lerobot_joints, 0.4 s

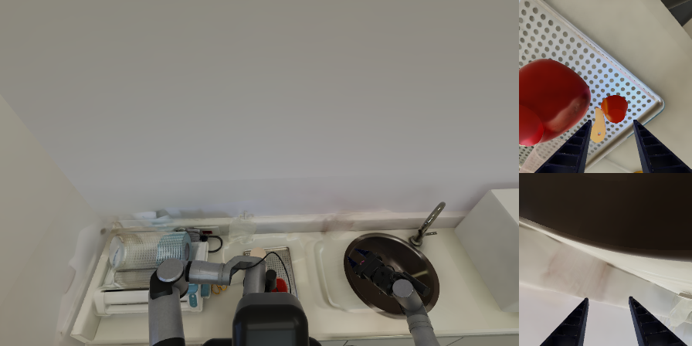R joints -1 -63 -1 -86 -121 32 0, 480 -408 64, 80 34 -49, -54 76 -36, 46. L joints -89 39 -73 -113 81 86 130, 294 14 57, 3 -4 -100, -70 72 -5, 48. Camera -86 -21 1191, 69 1 -72, -2 -100 -3
{"right_j1.pos": -0.7, "right_j2.pos": -63.0, "right_j3.pos": -1.3, "right_j4.pos": -85.9, "right_j5.pos": -120.5, "right_j6.pos": 31.9, "right_j7.pos": 0.3, "right_grip.pos": 44, "left_j1.pos": -89.2, "left_j2.pos": 38.9, "left_j3.pos": -72.9, "left_j4.pos": -112.9, "left_j5.pos": 80.8, "left_j6.pos": 86.1, "left_j7.pos": 129.9, "left_grip.pos": 46}

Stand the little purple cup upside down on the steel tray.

{"right_j1.pos": -3.0, "right_j2.pos": -65.9, "right_j3.pos": 3.2, "right_j4.pos": -83.7, "right_j5.pos": -118.3, "right_j6.pos": 29.2, "right_j7.pos": 6.4, "right_grip.pos": 44, "left_j1.pos": -85.0, "left_j2.pos": 43.0, "left_j3.pos": -65.5, "left_j4.pos": -109.8, "left_j5.pos": 87.0, "left_j6.pos": 84.0, "left_j7.pos": 123.2, "left_grip.pos": 46}
